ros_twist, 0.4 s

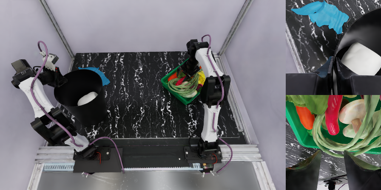R 427 -221 130, 10 8 -99, -74 -66 -13, 43. L 330 434 257, 74 -37 -56, -40 -91 8, 6. Camera -183 8 936, 52 1 -86, 0 -100 -2

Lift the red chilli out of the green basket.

right_twist: {linear: {x: 0.000, y: 0.000, z: 0.000}, angular: {x: 0.00, y: 0.00, z: 0.00}}
right_gripper: {position: 0.043}
left_twist: {linear: {x: 0.003, y: 0.002, z: 0.005}, angular: {x: 0.00, y: 0.00, z: -0.01}}
left_gripper: {position: 0.000}
